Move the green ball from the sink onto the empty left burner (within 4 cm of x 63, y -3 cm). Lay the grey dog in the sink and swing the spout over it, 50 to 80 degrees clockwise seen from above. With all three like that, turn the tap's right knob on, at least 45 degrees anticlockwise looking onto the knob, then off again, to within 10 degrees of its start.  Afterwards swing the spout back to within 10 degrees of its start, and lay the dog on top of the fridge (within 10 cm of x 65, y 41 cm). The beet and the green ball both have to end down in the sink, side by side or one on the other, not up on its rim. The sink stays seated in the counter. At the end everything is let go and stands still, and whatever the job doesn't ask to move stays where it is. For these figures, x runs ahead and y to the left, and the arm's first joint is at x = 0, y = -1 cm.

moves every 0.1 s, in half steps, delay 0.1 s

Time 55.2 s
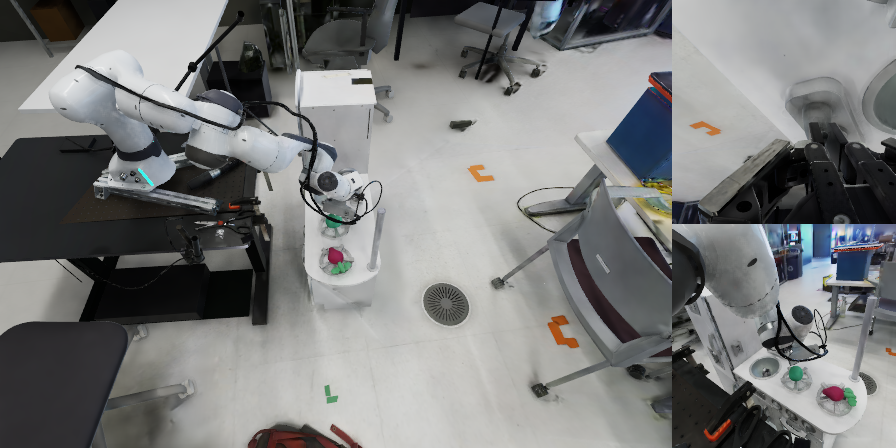C553 R519770488530581551409508540011e415643439

R499502502503514508500
R499502502508526515500
R496502502512536520500
R496502502512540523500
R496502502512542526500
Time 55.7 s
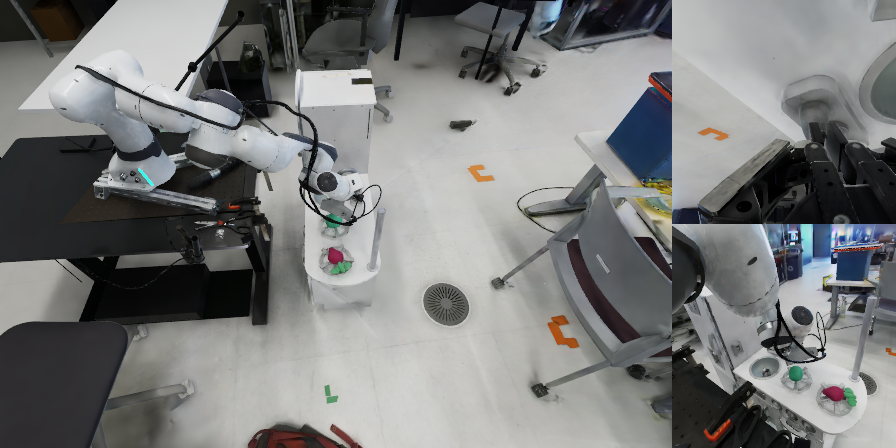C553 R518770489530580552413500550011e415643439

R496502502512544526500
R497502503511544528500
R498504506511544528500e514480533
R498504506511544528500
R498502509511544528500
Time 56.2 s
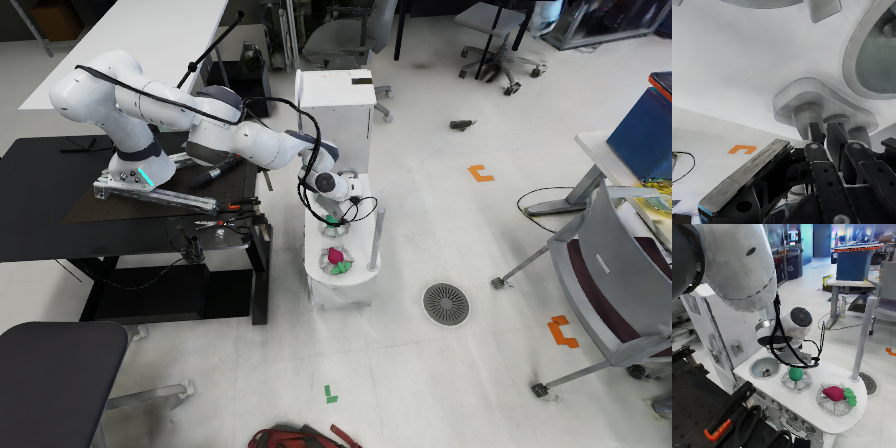C553 R517770489530580552431481569011e416641440

R498500509511544528500
R499502507511544528500
R498502506511544528500
R499504507509544526500
R498504509509544526500
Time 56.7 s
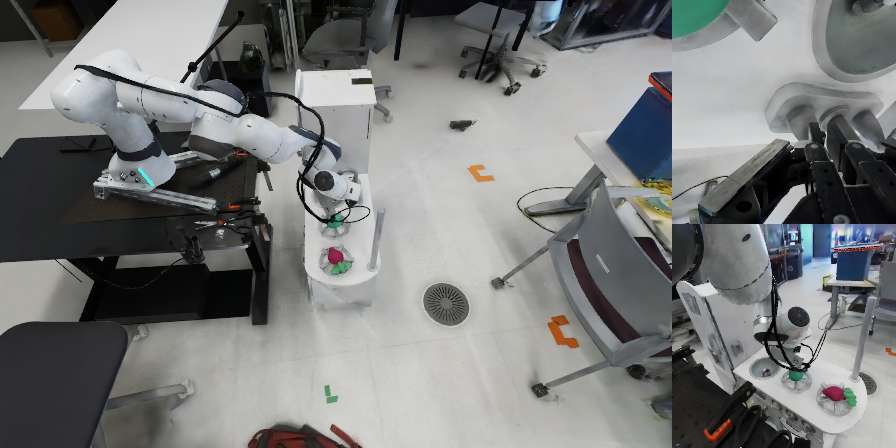C553 R516770491530580552458462582011e418638444

R498504511511544528500
R500502513511544528500
R501502511511544528500
R502502510507532519500
R503502505502520513500
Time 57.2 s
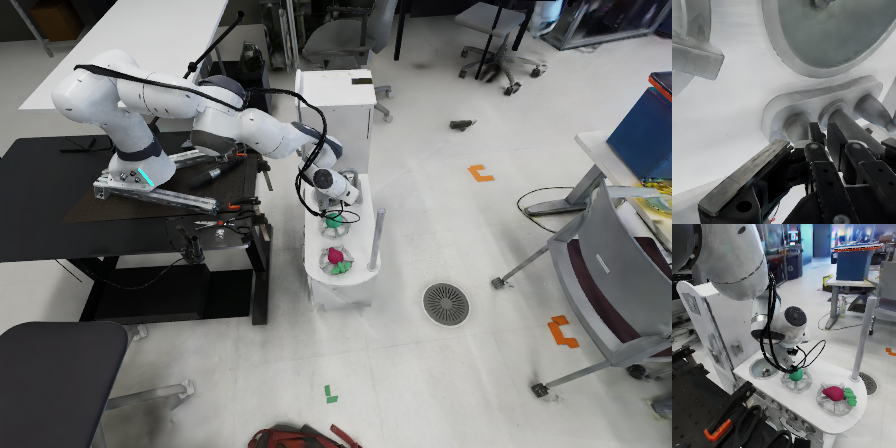C553 R515770493530580552486450585011e418637447

R503502503500512506500e505494525
R504502501497508503500
R503502503
R503502505
R505502504
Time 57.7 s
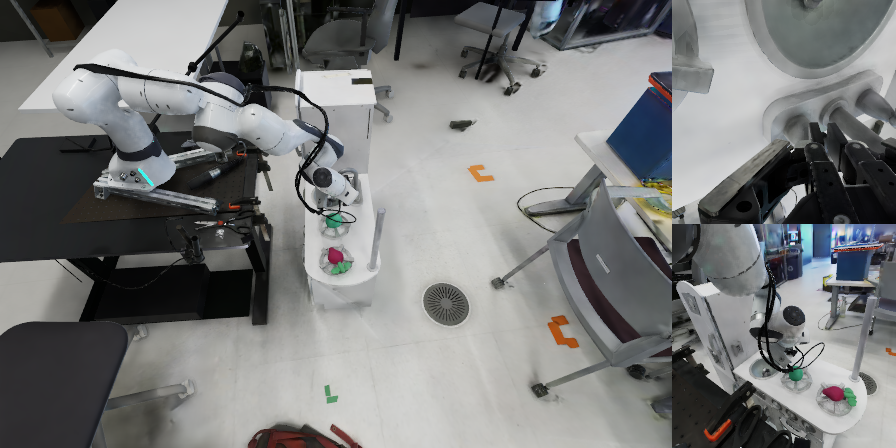C553 R515770493530581551491449586011e419636449

R504504501
R506502500
R504502498
R504502498
R504502498
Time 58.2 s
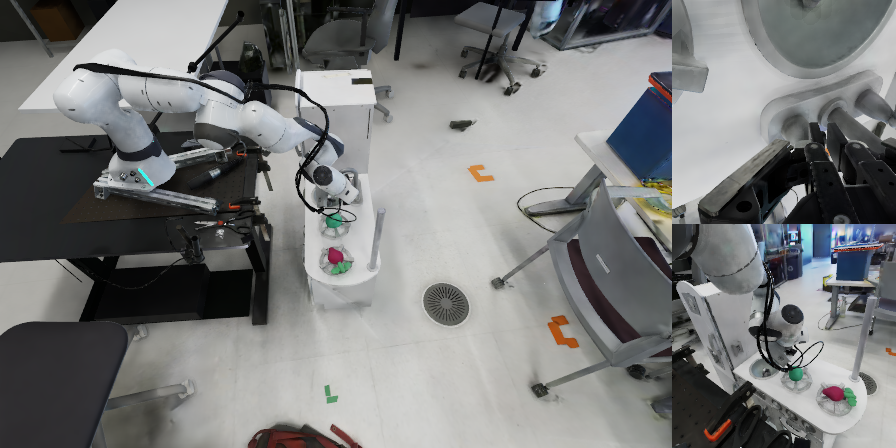C553 R516770493530581550492450586011e419635450

hold
hold
R499504502
R499504502
R499504502
R500504500
R500504500
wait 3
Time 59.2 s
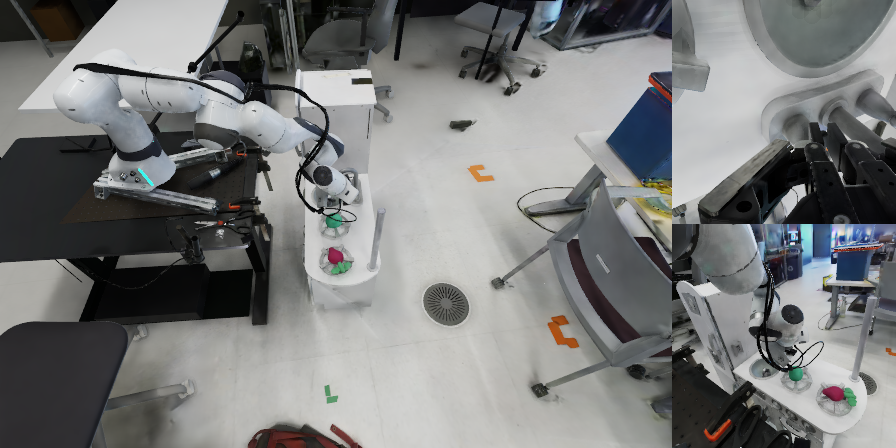C553 R516770493530581550491450586011e419635450

hold
hold
hold
R502500501502500501515
R500500503502500501515
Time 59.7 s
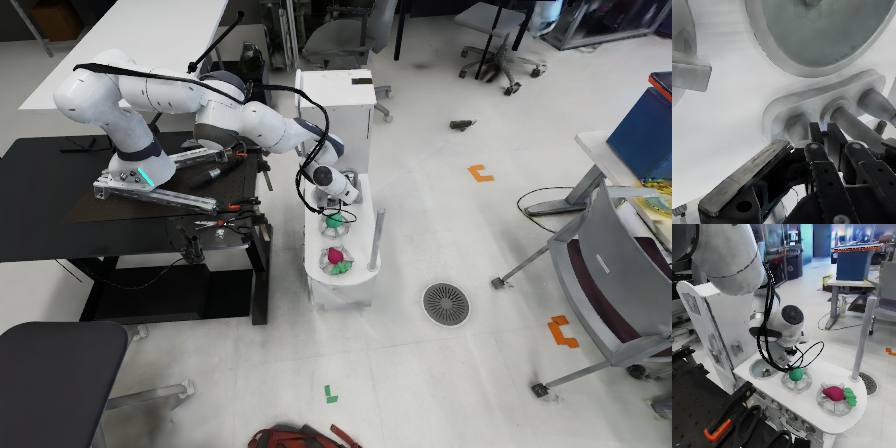C553 R516770493531581550491450586014e419636450

R499500502502500501512
hold
hold
hold
hold
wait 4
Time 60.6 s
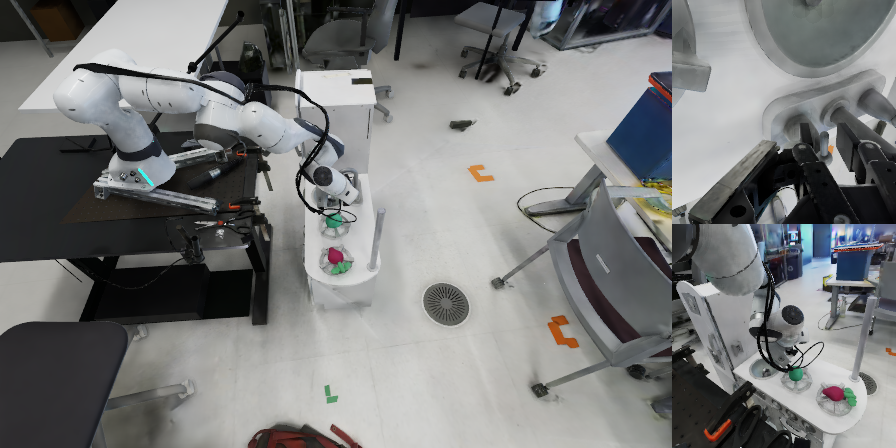C553 R516770493530581550491450586026e419636450

R492476485498496496500
R482454472495492493500
R472438463489480485500
R460428458483470477500
R442430461478462473538
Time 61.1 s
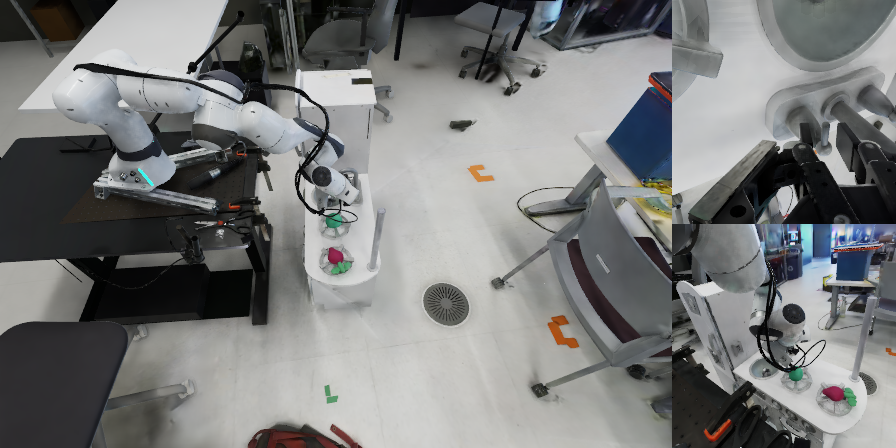C553 R516766489533581549484454587026e419632445

R425438468474458472538
R412454477474454472535
R404468486472452471526
R407480504472452471518
R412486517472452468509
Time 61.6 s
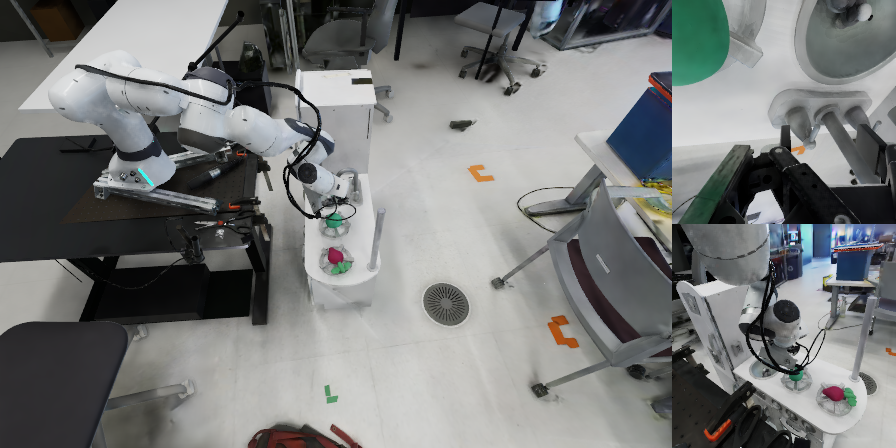C553 R506762485535582546459469586059e417626434

R442488540473454467500
R469492558475454465500
R500494568476460466500
R521494571479464469500
R535492561484474476500
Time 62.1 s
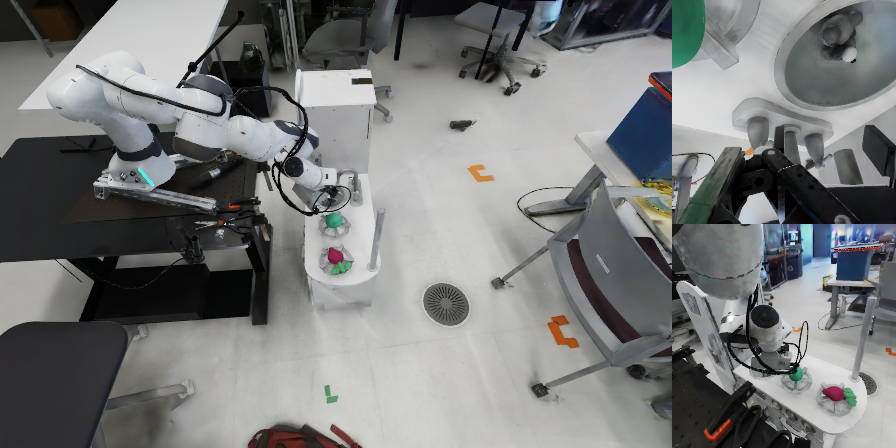C553 R497763494537582544432491573064e415628431

R547492553489484482500
R554490514490492487500
R554494480492494491500
R552496445494496492500
R551498425495496496500
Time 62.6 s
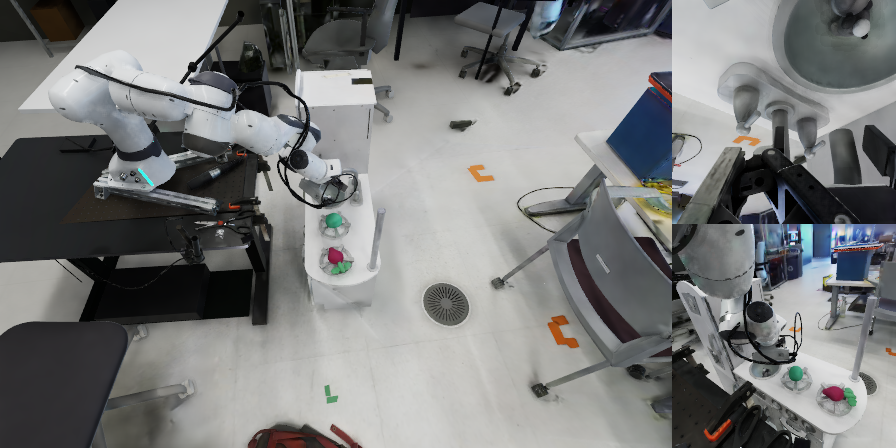C553 R505762498540581543428498570064e417630437

R539496439497496497500
R541492449498494496500
R542488460498494496500
R543488465497494495500
R536490473497494495500
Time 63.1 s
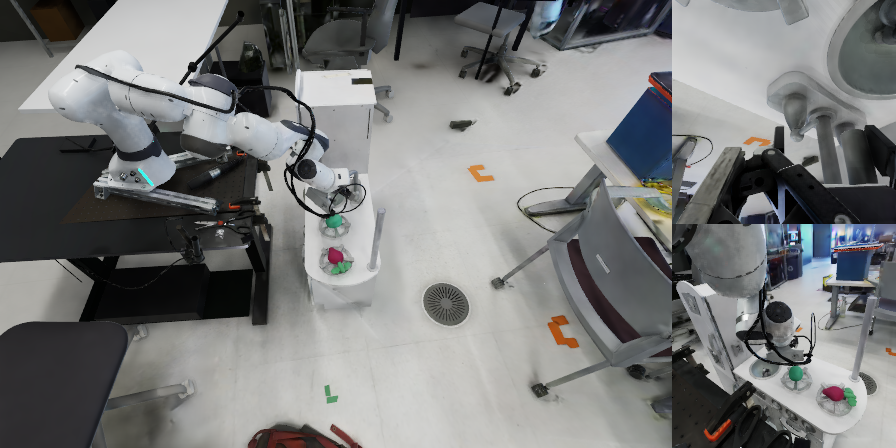C553 R512762487540581543429498571064e417631436

R533494480495494496500
R529496488495492496500
R528498492495494496500
R526498494495494496500
R525500495497494497500
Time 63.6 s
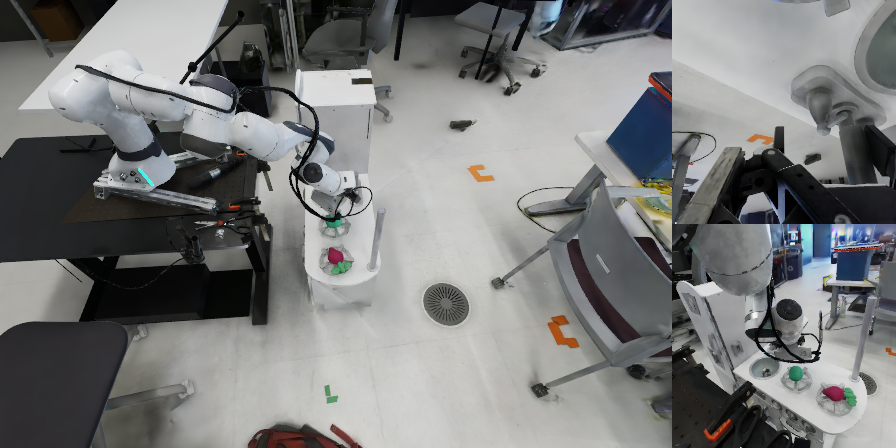C553 R517762484540581543429498570064e417631436

R525500495496496499500
R525500492
R522500495
R515500497
R510500501
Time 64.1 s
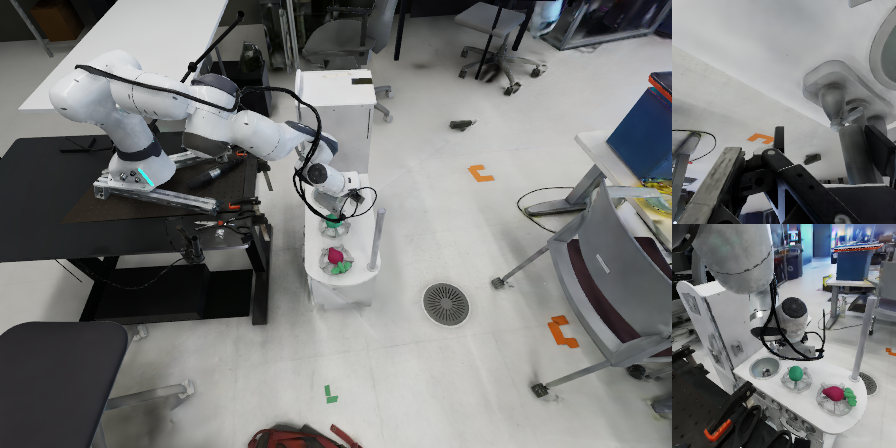C553 R520761482540581543428499569064e417632438

R507502501
R504502501
R504500501
hold
hold
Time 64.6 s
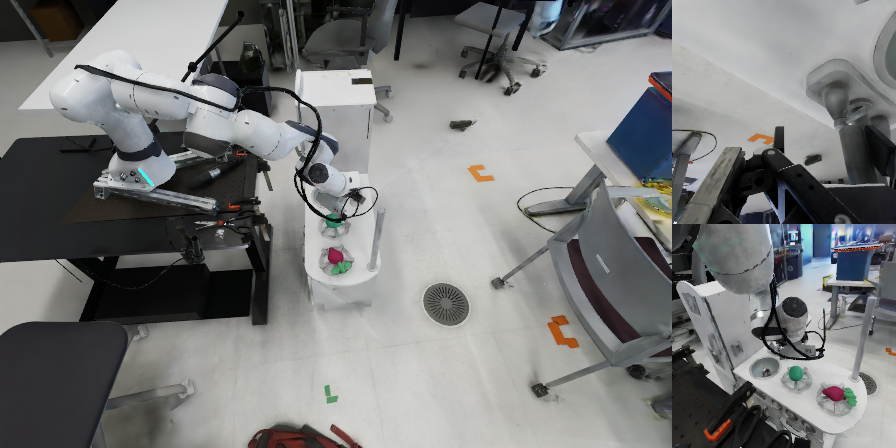C553 R521762483540581543428499569064e418632439

hold
hold
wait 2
R472500487
R446500474497498500500
R418504479489492507495
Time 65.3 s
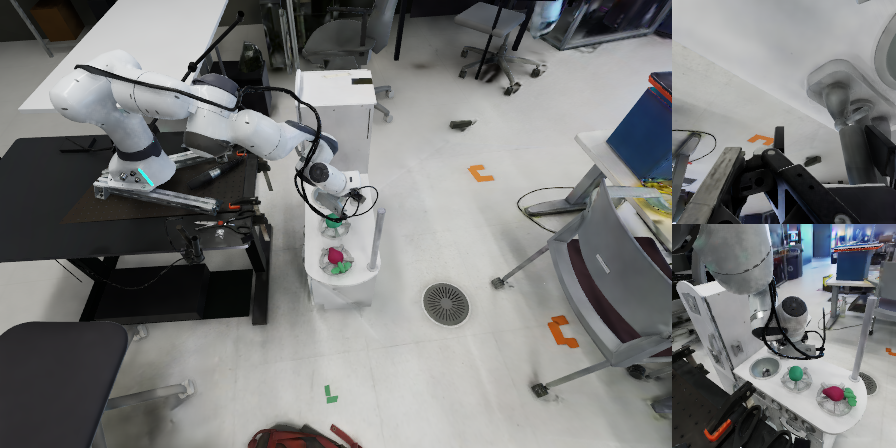C553 R520763482540582542428500569064e418631439

R397502491481484513495
R412492501480482512495
R417486521474480515500
R418486538472482518500
R428488538474486515500
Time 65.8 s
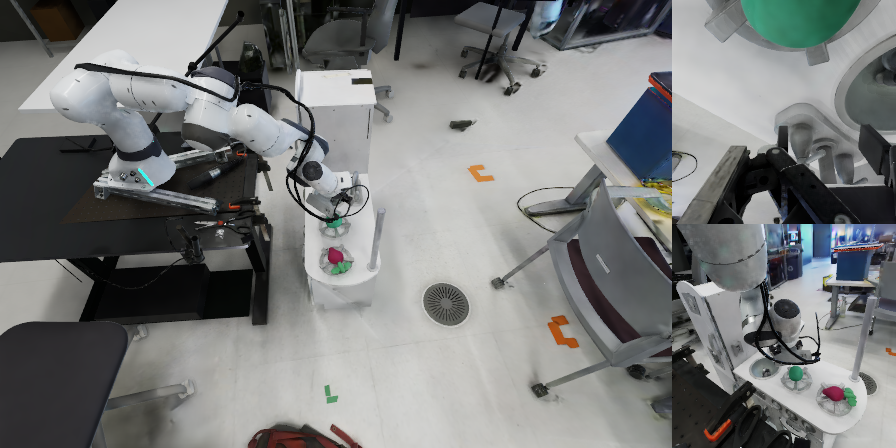C553 R507767482530588537422501562059e418626441

R428490547474486518500
R432492542477486517500
R435496536477488517500
R451492521485494514500
R454492516487496512500
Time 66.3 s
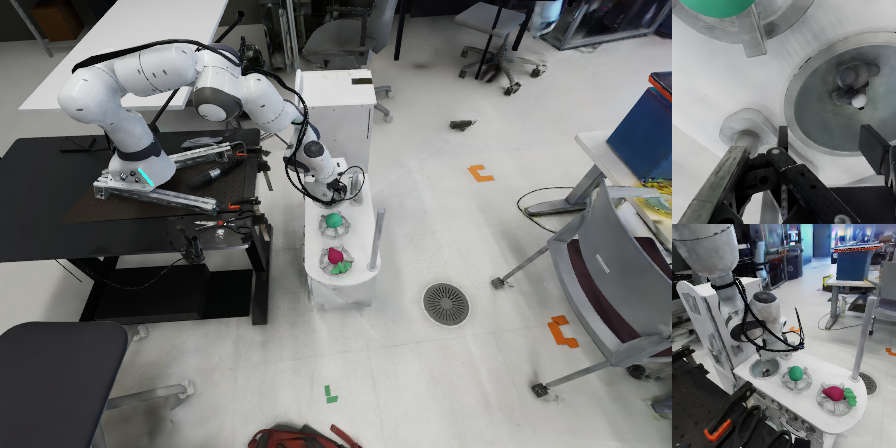C553 R497769494518595524415503552059e421619461

R457494510490496512500
R457494508490496512500
R458494509492498512500
R461492512494498510500
R462492510494498510500
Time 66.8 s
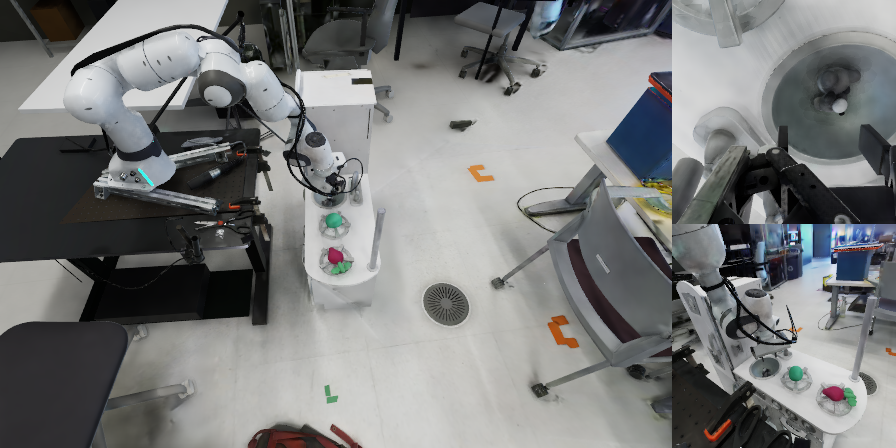C553 R494770497513597518412503548059e420617471

R464494509495500509500
R465494507495500509500
R466494505495500509500
R470492501498500509500
R476492498500502506500
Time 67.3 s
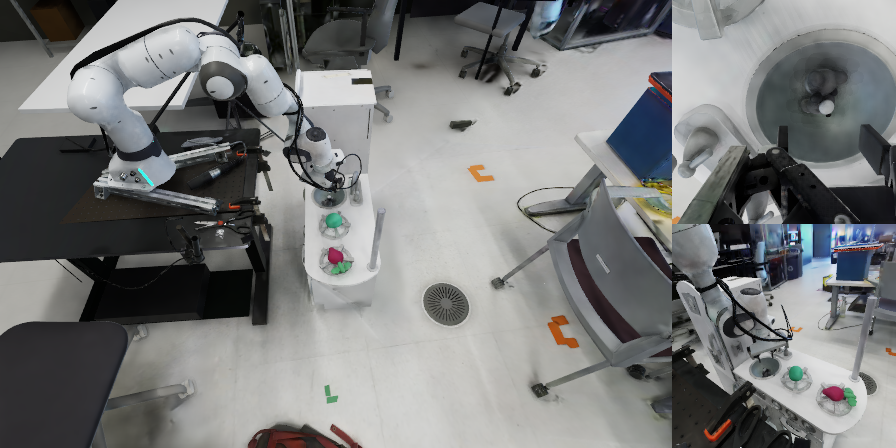C553 R491770500510598515411502546059e419616476

R478490495502502504500
R478492492502504504500
R478492492502504504500
R478492495503504505500
R480492496
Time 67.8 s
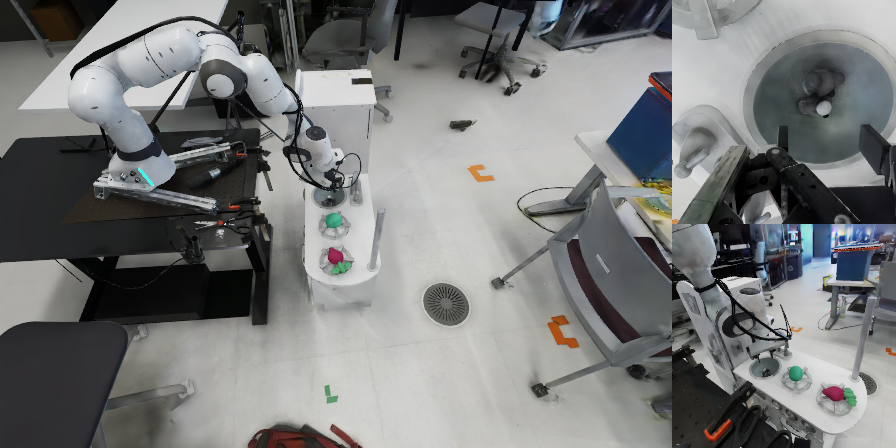C553 R491770500510598514412502547059e419616477

R484492497
R490492499
R494496500
hold
hold
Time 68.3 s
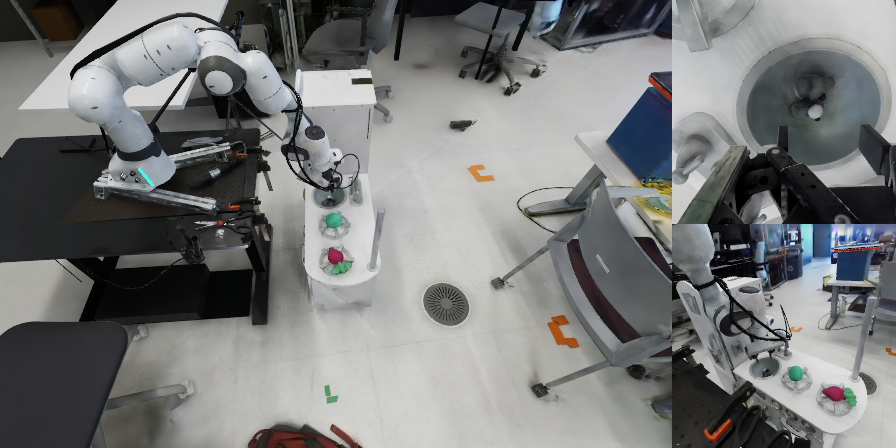C553 R488769499508599515412500548059e419614476

hold
R503502503
R503502503
R502502501
R503502500
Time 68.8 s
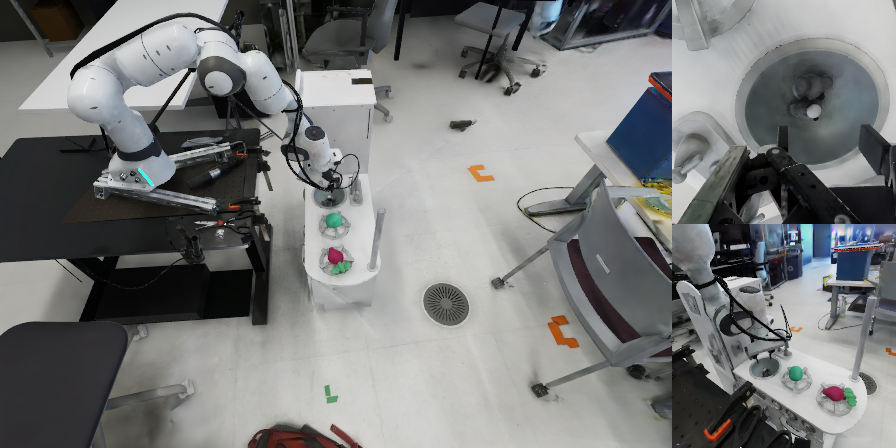C553 R488769499508598516412499547059e419615476

R503502500
R503502500
R503502500
R503502500
R503502500
R503502500
R503502500
R503502500
R505532504501504498500
R506562508504508498500
R506566508504508498500
R511584509507512498500
R515590510507514498500
R519574511505512497500
R519572511504510495500
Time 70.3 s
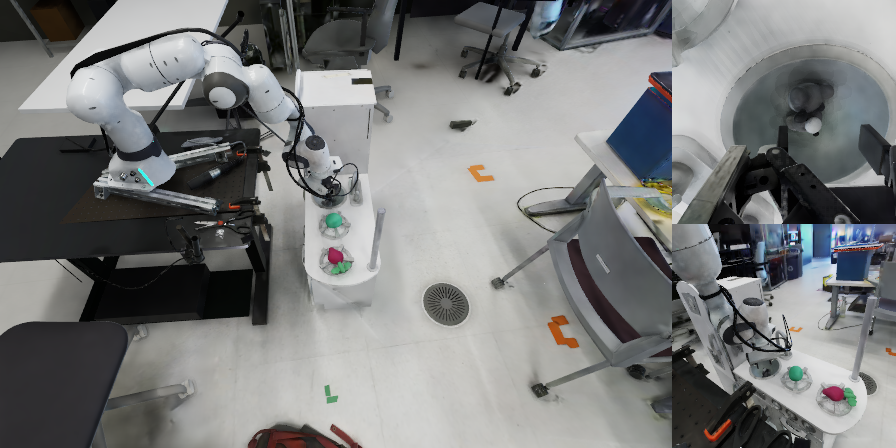C553 R488781500507598519414496551059e420625475

R520566514501508496500
R520560514501506496500
R518554513500506497500
R515548513
R512542513
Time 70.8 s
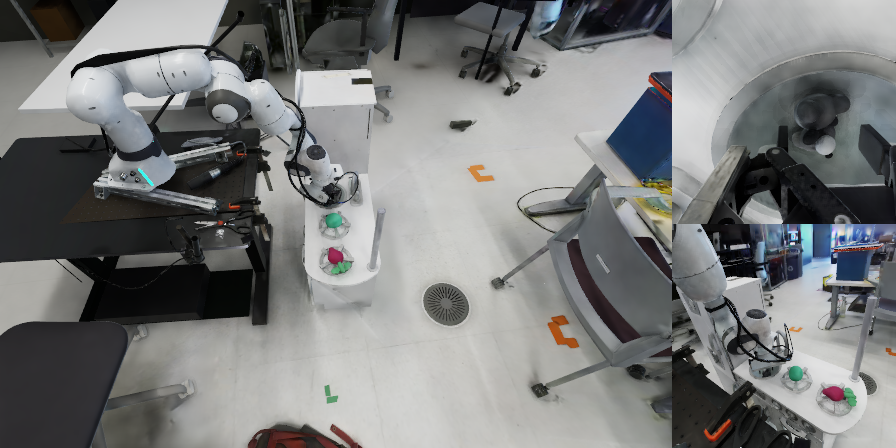C553 R489789501509598520415497553059e418635474

R510536513
R509528511
R508528509
R506528508
R506530508
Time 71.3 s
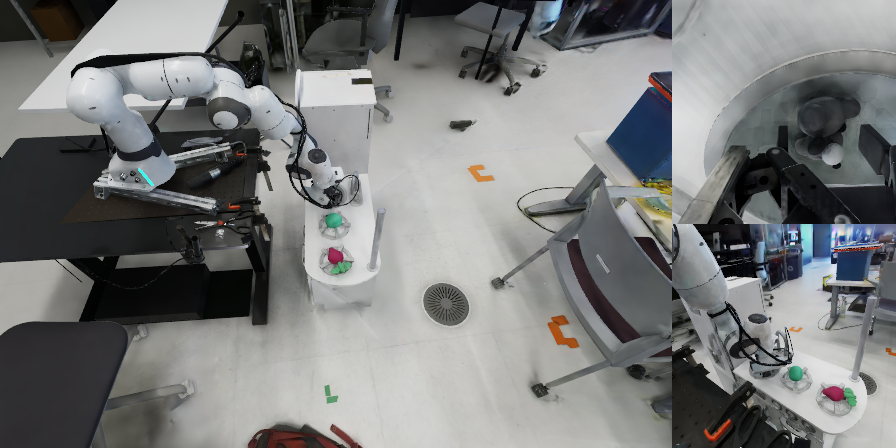C553 R490793503509597521415497553059e417641475

R505528507
R503522505
R503516503
R502512501
R502510501
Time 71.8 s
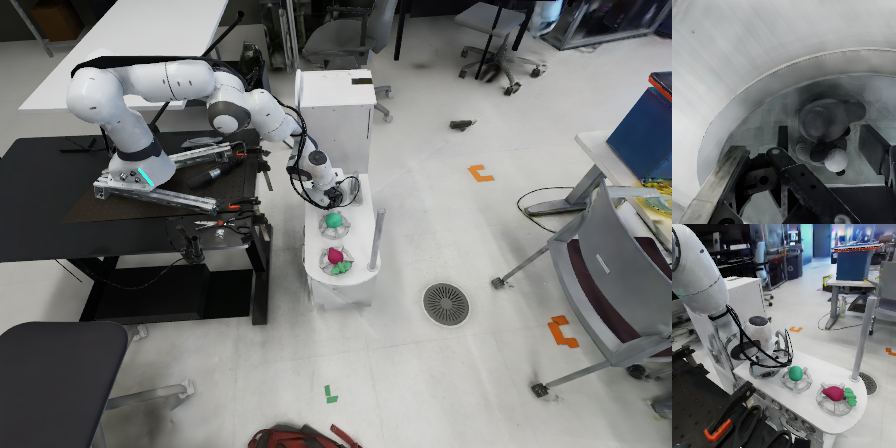C553 R491795503509597521416496553059e416644475

R502510501496502499460
R500510500497502500460
R500508500497502500460
R500506497497500500460
R500502497498500499463
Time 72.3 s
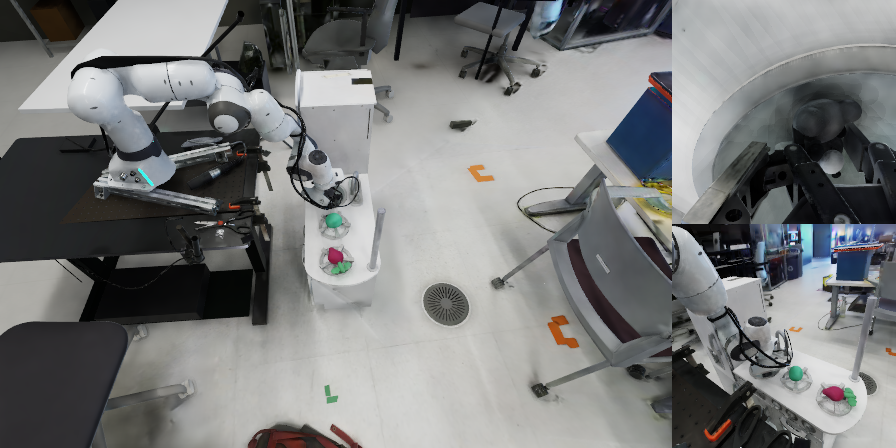C553 R491796504510598520416497555035e416645477

R500500497500498500465
R498500499500500500467
R498500499500500500467
R498500499500500500467
hold
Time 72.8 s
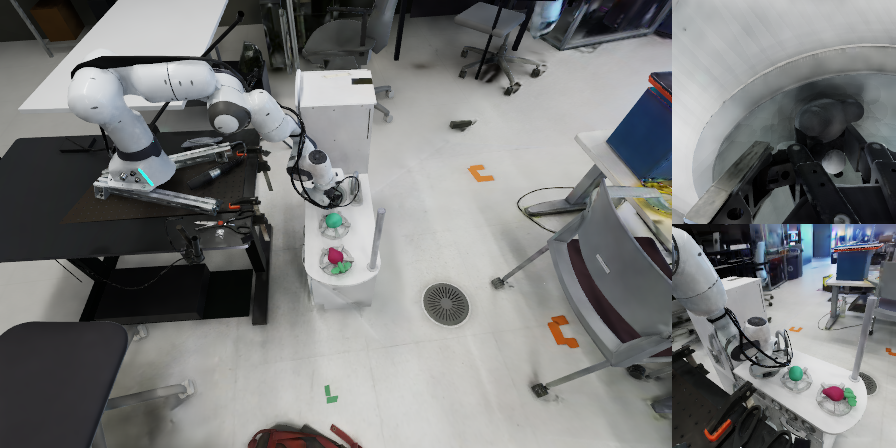C553 R491797504510598519416498554033e416643477

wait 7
R497464495
R493430489
R490386484
R484348481
R479324482
R471358488502496504490
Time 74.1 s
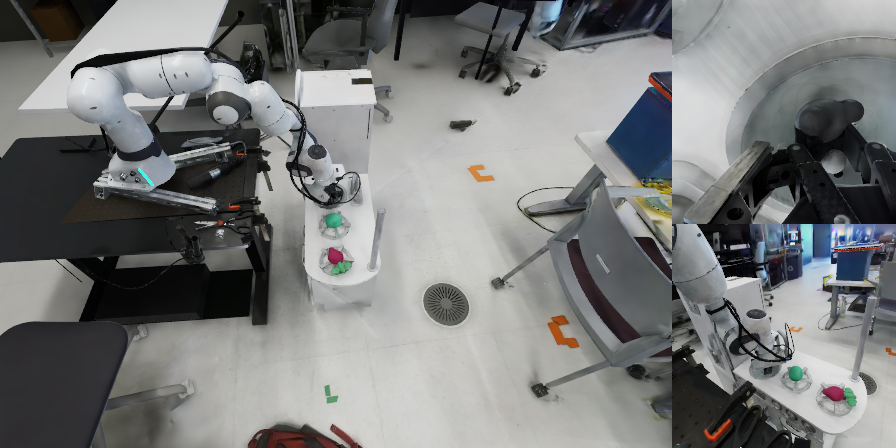C553 R493783501512598519417499556033e418632475

R464356487502494504490
R459352489502494504490
R461340490500494503490
R467324493
R467364495
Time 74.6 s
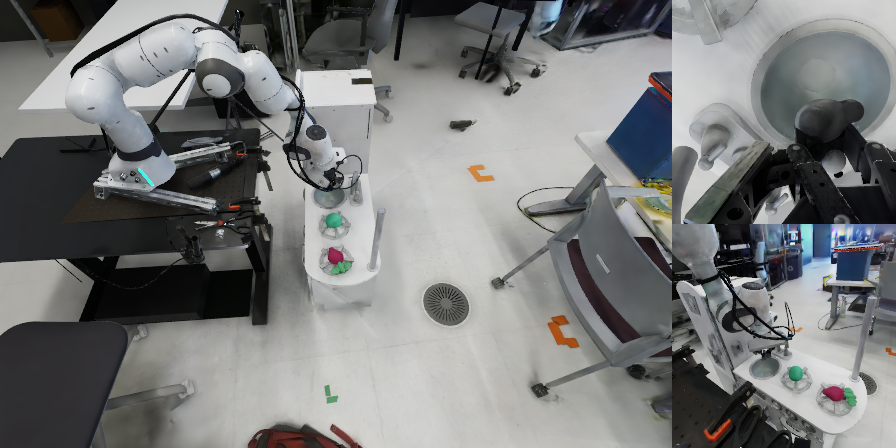C553 R493759499512597519417499555033e419608472

R464362496
R464358499498498506490
R470344501498500506490
R476328506496502505490
R478320510496502505490
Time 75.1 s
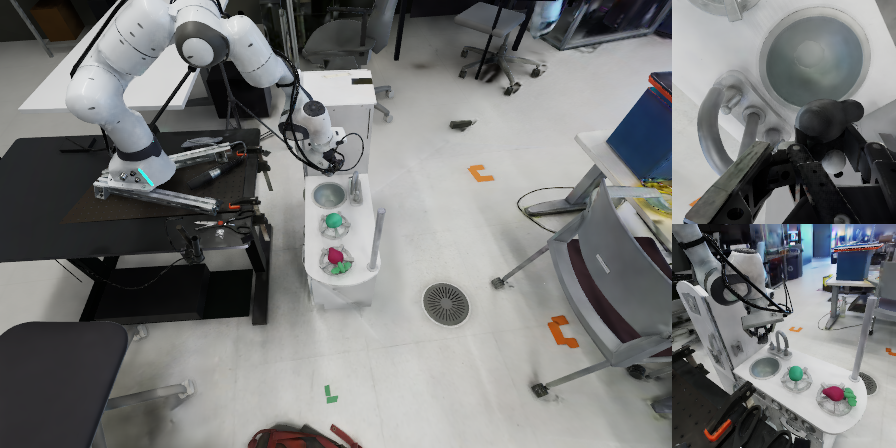C553 R493738499511598519416500554033e414589472

R477318515496500505490
R476322513496500505490
R477326512496500505490
R477330512495500503490
R479336527495500503490
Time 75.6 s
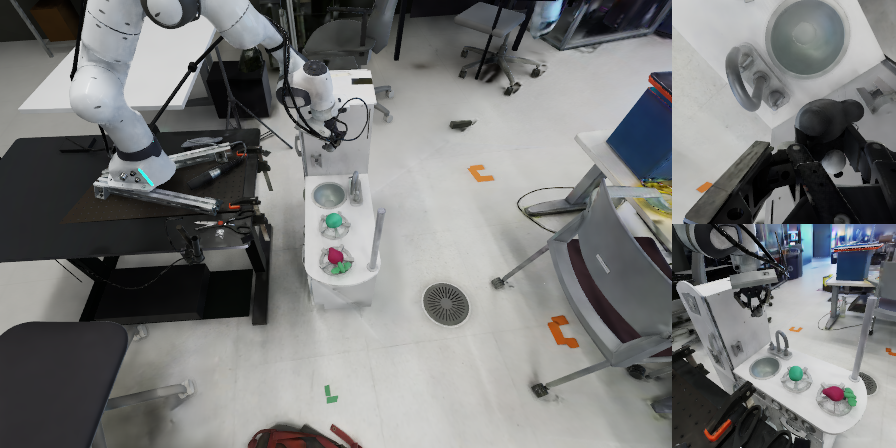C553 R495708502511598517416500554033e401570475

R481342541
R483358572
R485374595497502503490
R490410604
R495438604497500503490
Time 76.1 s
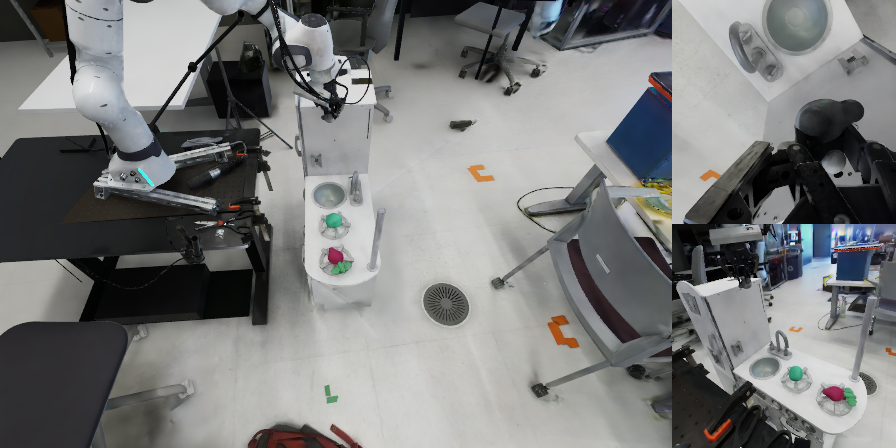C553 R495680515511598514416501555033e390559477

R499460599
R502476568
R507488569496500502490
R510496577
R510500593
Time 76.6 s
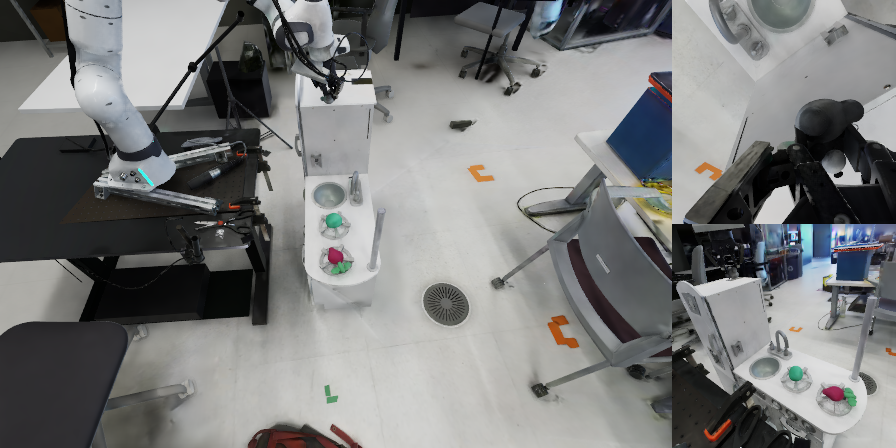C553 R495675529510599513416502555033e388559482

R509500579
R508502583
R510502587497500503490
R511502598
R509500582
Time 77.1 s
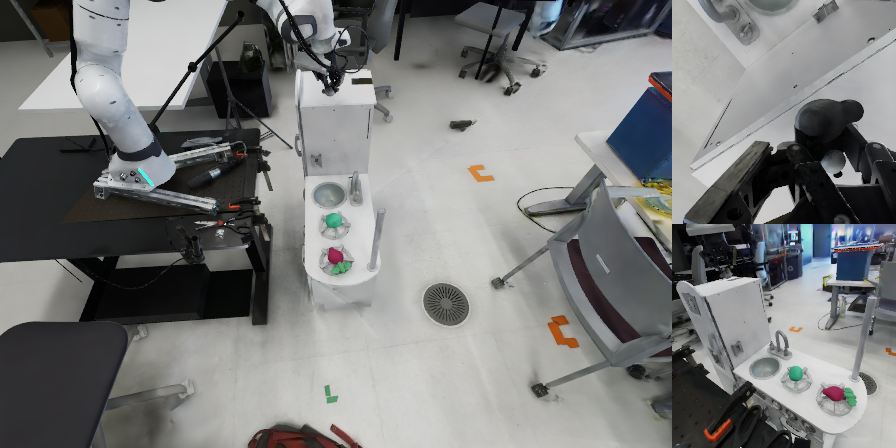C553 R496676543510599511416502555034e391564488

R509506582
R509510576499498502490
R509512573
R507510572499500502490
R504506556
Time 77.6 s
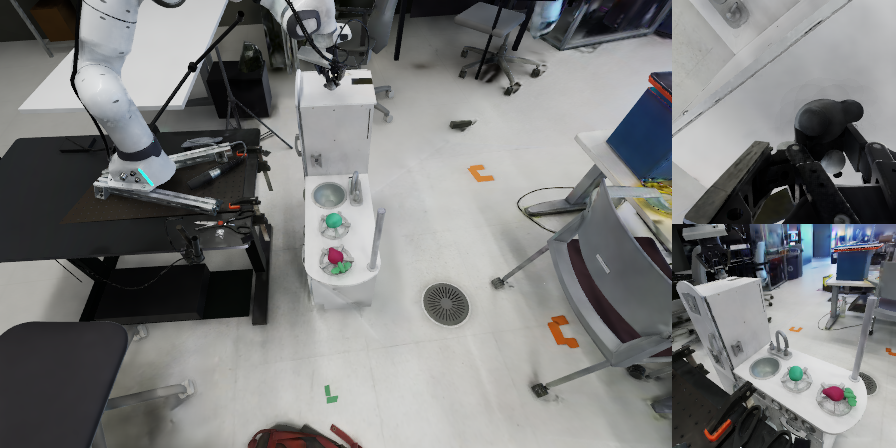C553 R497679555510599511416503555034e393569493

R504510545
R502514531
R502516525
R499514523
R499512526
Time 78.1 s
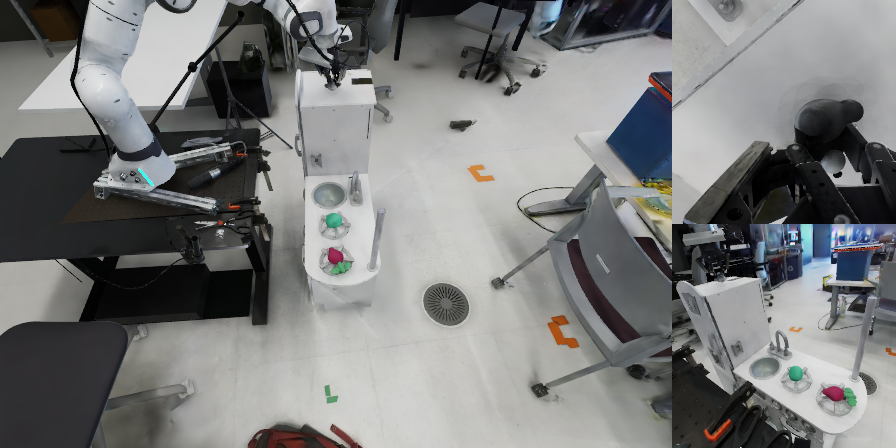C553 R497683559510599510417503555034e395573496

R499512526
R498512527
R499508526
R500502524
R500498524
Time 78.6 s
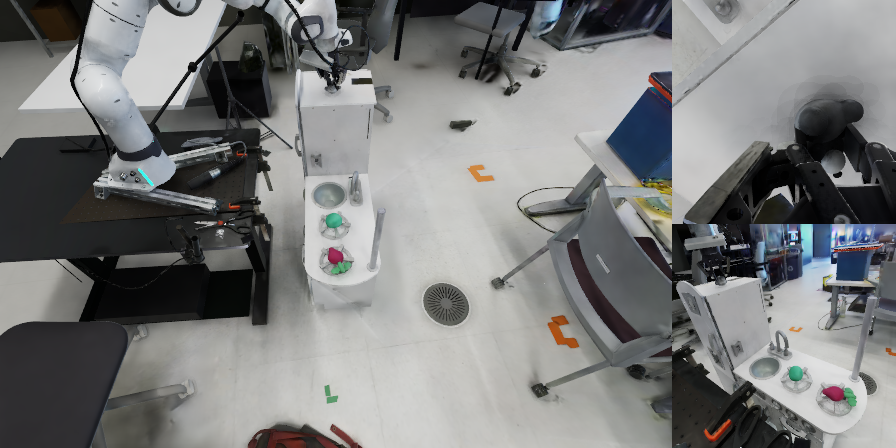C553 R497686560509599509417502555034e396575497

R500494521
R500494521
R500494518500498500525
R500498513500498500526
R498500506500498500526
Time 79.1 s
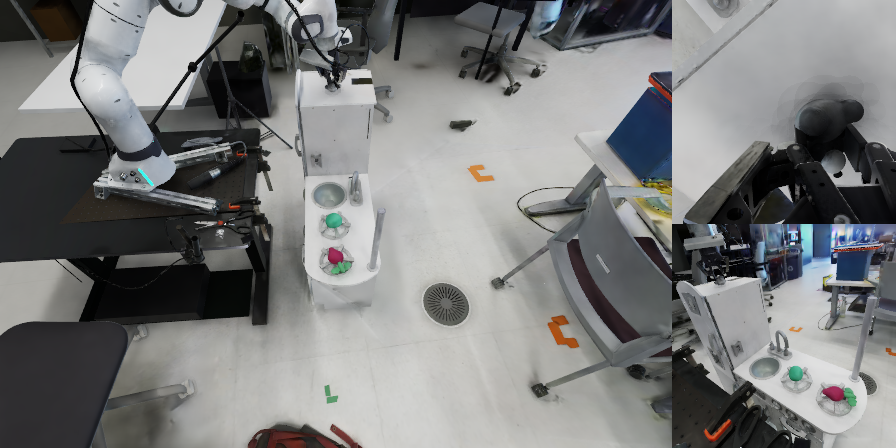C553 R497685562510599510416503555037e396576498

R498502499499500502518
R498500496499500502510
hold
R498498496
R498498496
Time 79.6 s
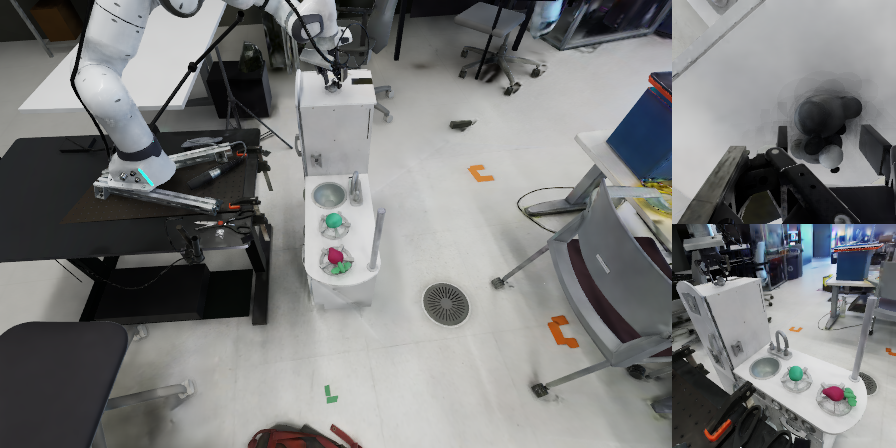C553 R497685563510599510416503554060e396576498

hold
hold
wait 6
R500466494
R499432489
R497424461500498500528
